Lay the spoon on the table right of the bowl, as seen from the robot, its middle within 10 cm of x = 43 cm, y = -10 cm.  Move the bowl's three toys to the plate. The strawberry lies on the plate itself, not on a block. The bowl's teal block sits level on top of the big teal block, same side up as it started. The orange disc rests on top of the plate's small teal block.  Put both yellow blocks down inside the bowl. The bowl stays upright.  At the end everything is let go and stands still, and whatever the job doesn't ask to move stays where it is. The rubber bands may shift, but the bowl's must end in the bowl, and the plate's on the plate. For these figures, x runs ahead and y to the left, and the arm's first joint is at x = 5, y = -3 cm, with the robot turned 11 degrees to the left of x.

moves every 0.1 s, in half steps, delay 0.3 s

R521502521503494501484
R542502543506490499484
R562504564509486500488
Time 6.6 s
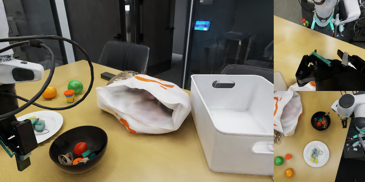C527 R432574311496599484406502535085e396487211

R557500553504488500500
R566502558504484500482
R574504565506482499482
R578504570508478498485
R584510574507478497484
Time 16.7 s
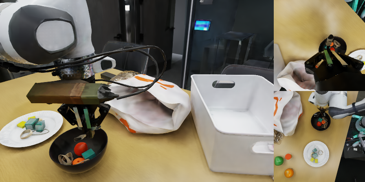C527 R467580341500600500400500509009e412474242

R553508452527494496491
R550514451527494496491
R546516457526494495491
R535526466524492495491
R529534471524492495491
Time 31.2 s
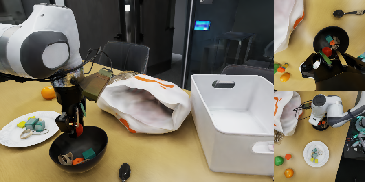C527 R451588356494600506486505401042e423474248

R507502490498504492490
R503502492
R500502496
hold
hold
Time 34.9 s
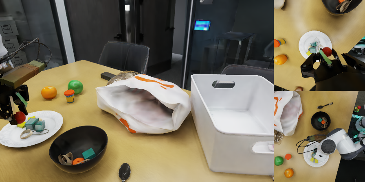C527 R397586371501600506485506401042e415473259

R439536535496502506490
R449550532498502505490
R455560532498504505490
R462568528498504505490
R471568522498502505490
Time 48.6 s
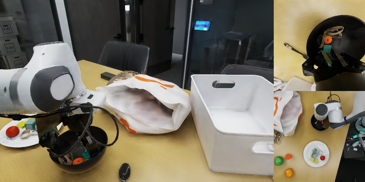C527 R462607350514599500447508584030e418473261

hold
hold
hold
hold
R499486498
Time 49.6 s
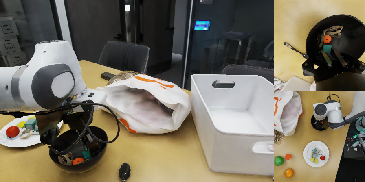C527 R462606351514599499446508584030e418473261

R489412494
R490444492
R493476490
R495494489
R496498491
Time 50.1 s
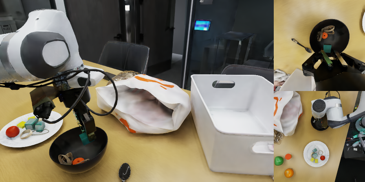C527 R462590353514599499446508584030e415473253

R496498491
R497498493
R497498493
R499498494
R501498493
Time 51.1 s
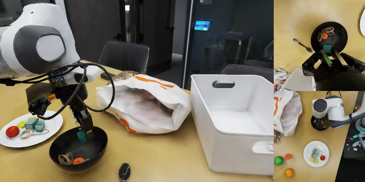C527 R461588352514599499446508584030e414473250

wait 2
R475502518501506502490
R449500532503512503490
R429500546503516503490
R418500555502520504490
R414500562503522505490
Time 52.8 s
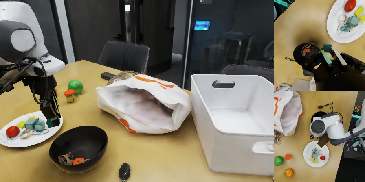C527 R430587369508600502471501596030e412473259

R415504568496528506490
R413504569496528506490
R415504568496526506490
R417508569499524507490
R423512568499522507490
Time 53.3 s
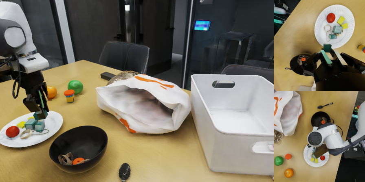C527 R414586378504600501487499599030e412474266

R435520560498520505490
R445528554498516505490
R455538547500514504490
R465544543500512504490
R473548537501508502490
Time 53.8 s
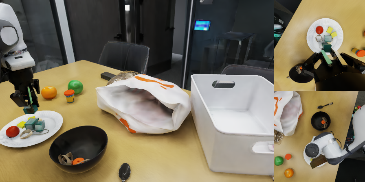C527 R400587388501600501500499600030e411476276

R480548533503506501490
R485544529
R488538527
R492534526
R491530524
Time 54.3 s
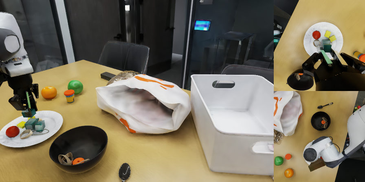C527 R396593390499600500503500600030e412477281

R493524523
R495524518501502497490
R497524512
R497522512
R498518514
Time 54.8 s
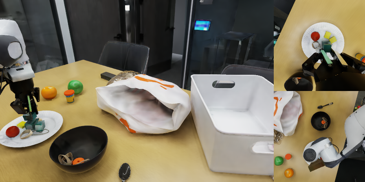C527 R395598391498600499504501600030e412478284

R498514514
R498512514
R499512516
R499512516
R500512513
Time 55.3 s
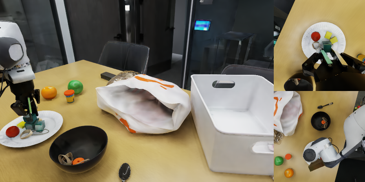C527 R395599390498600498504502600030e412479285

R501508511
R503504507
R505500506
R504498505
R502498504
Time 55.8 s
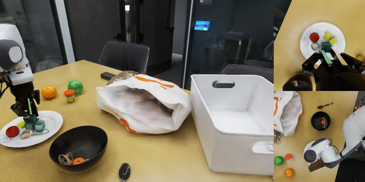C527 R394600391499600500505500600030e412479286

hold
hold
hold
hold
hold
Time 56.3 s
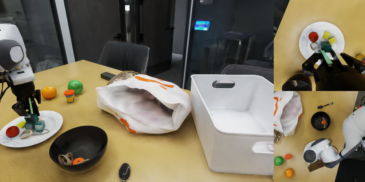C527 R395600392500600500505500600030e412479287

hold
R501500497498500501524
R501500497498500501524
R501500497498500501524
R501500497498500501516
R501500497498500501507
hold
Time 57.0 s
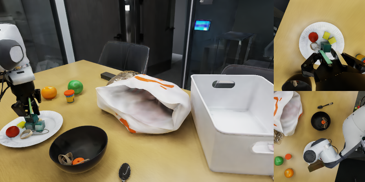C527 R395600392500600500505500600042e412479287

hold
hold
hold
hold
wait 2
R500478500
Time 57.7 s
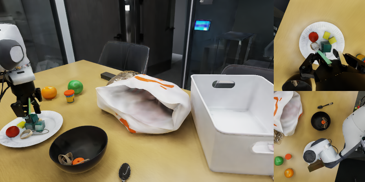C527 R395600392500600500505500600054e412480287

R500456500
R501444497500496500500
R503440492501492502500
R510444482501486502500
R517452475501484502500
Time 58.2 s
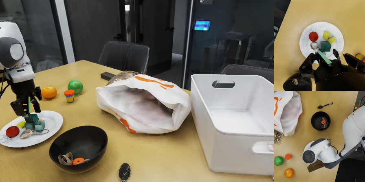C527 R395598393500600499505501600054e412479287

R532460463501478502500
R543466454501474502500
R558474438501466502500
R568480427503460503500
R553486434503468503500
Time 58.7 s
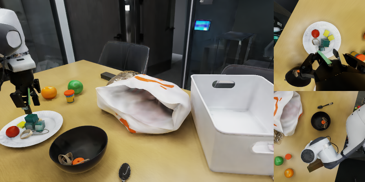C527 R398590392501600499497501600054e412478282

R553488429503466503488
R557488428503460503488
R545492440503466503491
R552492436503464503491
R557492432505458502491
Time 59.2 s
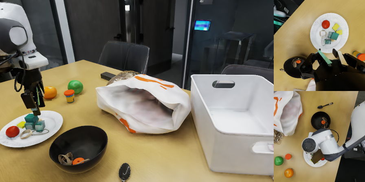C527 R410587383500600498474502597042e413475273

R542494443505466502493
R549494438505464502490
R553494434505458502490
R541496446505468502490
R548498443505464502490
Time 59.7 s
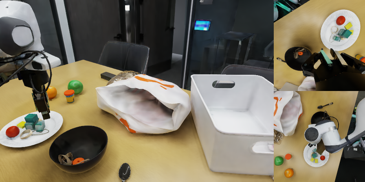C527 R421586374500600497454502589032e413473265

R555502437504458500491
R542502448504466500494
R551504444506464499491
R558504440506460499490
R551504448507466497493
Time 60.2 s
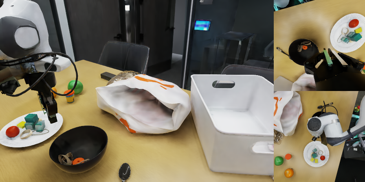C527 R429586366499600497437502578013e413473259

R560506444507464497500
R563506440506460495500
R557508447506464495500
R556510450508466494490
R550510455509470496497
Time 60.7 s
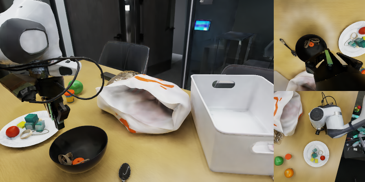C527 R438586358498600497423500564003e414473253

R543510460509474496497
R539510465508478494500
R533510472508480494500
R525508478508484494500
R520510482508486494500
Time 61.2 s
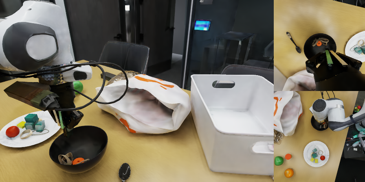C527 R448588350497600496413499549000e414473248

R519510485508488494500
R519512485508488494500
R519512485508488494500
R517514488508490494500
R515514489508490494500
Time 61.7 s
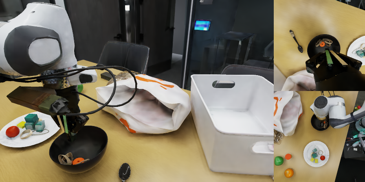C527 R451589347498600497410499544000e414473247

R512512492506492495500
R510508493506492495500
R509506496506494495500
R509506496506494495500
R509506496506494495500
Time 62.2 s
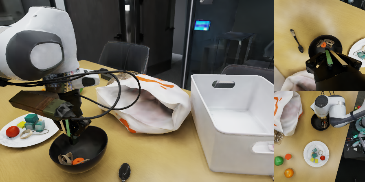C527 R452590346497600497409499541000e415473247

R509506496506494495500
R506506495506496495500
R505502496505498496500
R500498496
hold
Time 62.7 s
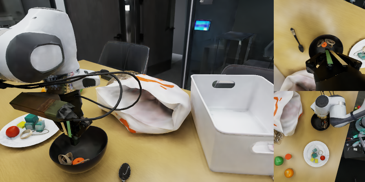C527 R453591346499600498408500540000e415473246

hold
hold
hold
hold
hold
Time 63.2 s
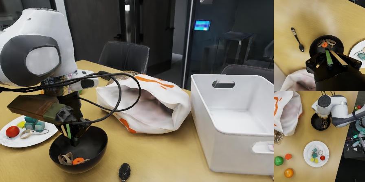C527 R453591345500600500408500539000e414473244

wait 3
R501530502
R501556502
R501556502
R501562502
R502558504
R502552504
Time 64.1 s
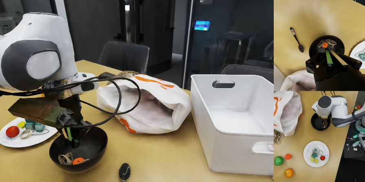C527 R453594345500600501408500539000e414473246

R502546504
R502538504
R502532504
R503526503
R503522501
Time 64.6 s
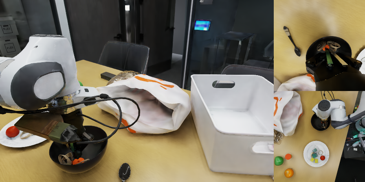C527 R453604345501600500408501538000e416473253

R503522501
R501522502
R500524500
R499524498
R500522496
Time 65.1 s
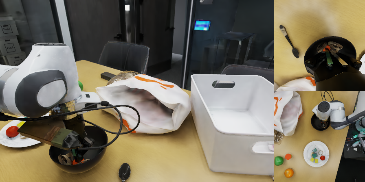C527 R453607345501600500408501538000e417473256

R500522496
R499522494
R499522494
R499522494
R499522494
R499522494
R499522494
R499522494
R499522494
R499522494
R499522494
R503522501
R505524511
R507524515
R508524516
R508524516
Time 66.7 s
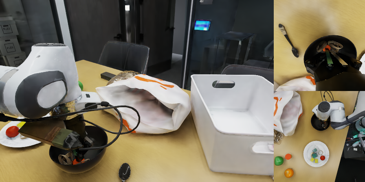C527 R453608346501600501408501538000e417473256

R508524516
R506522517
R506522517
R507520519
R505518520
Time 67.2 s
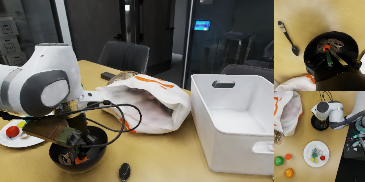C527 R455608349502600501408501539000e418473259

R505516520
R505514520
R501514517
R500514513496500506500
R498514510496500506500
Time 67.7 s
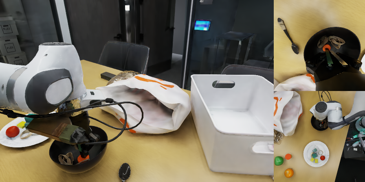C527 R456608351502600501408502539000e418473261

R497514508496500506500
R496514506496500506500
R496514506496500506500
R496514506496500506500
R496514506496500506500
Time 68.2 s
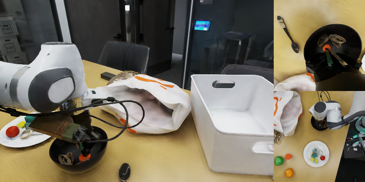C527 R457608352503600501408502538000e419473262

R496514506496502506500
R495514504496502506500
R495514504496502506500
R495514504496500506500
R495514504496500506500
R496498502496500506500
R500484500496500506500
R499482498496492506537
R499480498495482504537
R497480497497472503540
R495478498497468503537
R493478499497476503527
R493480499497486503518
R494488501497492503509
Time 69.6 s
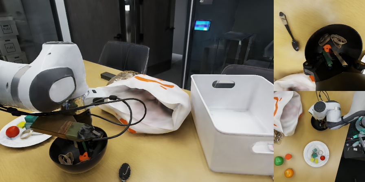C527 R457608352502600501405502530026e419473262

R494494501
R495500503499496503500
R495506503
R494508505
R493510503
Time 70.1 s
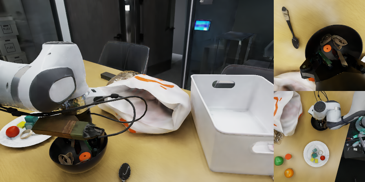C527 R457608351502600501403502523049e419473262

R493510503
R493506503
R493500503
R493498503
R493498503
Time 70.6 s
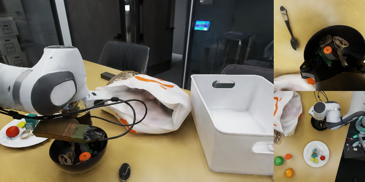C527 R457610351502600500403502523049e419474264

R493498503
R493498503
R493498503
R495498503
R496498502
hold
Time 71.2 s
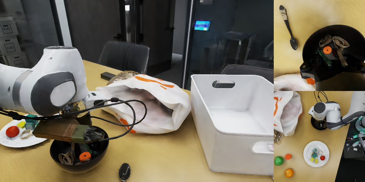C527 R456610351502600500402502522049e419474264

hold
hold
hold
hold
R500498500498500501460
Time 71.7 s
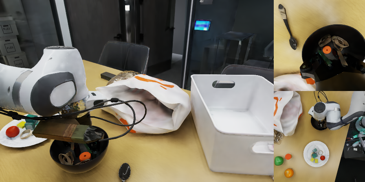C527 R456610351501600500402501522049e420474264

R500498500498500501460
R499498498498500501460
R499500498498500501465
R499500498498500501466
R499500498498500501466
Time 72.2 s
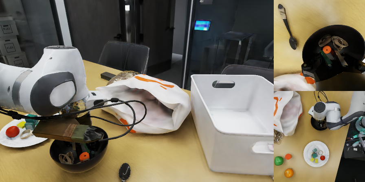C527 R456610351501600501402501522035e420474264

R499500498498500501466
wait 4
R499486498
R500472500
R501434502
R503398505
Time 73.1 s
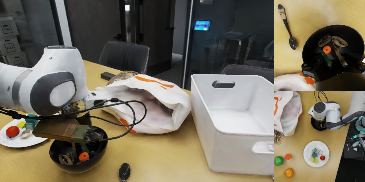C527 R456610351501600500402501522035e419474263

R503370505
R503358505
R501392502
R501434502
R503470501
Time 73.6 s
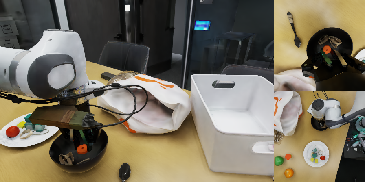C527 R456599351499600498402500522035e418473257

R503492503
R503498503
R504498505
R506498504
R508498503
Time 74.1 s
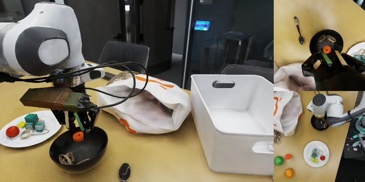C527 R455588351499600500402499522035e416473249

R510498502
R510498502
R510498502
R507498501
R505498502
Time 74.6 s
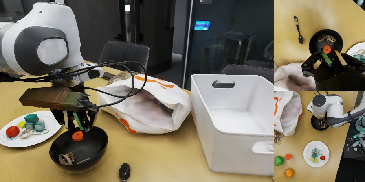C527 R455588351499600500402499521035e416473249

hold
hold
hold
hold
R475502518499490498490
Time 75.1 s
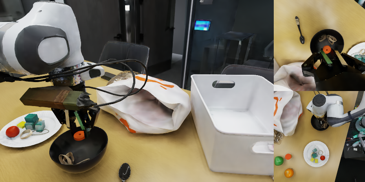C527 R456588351501600500402501522035e416473249

R450500536497480499490
R435500545497472499490
R424500555496464500490
R420502556494458501490
R439502544492464502490
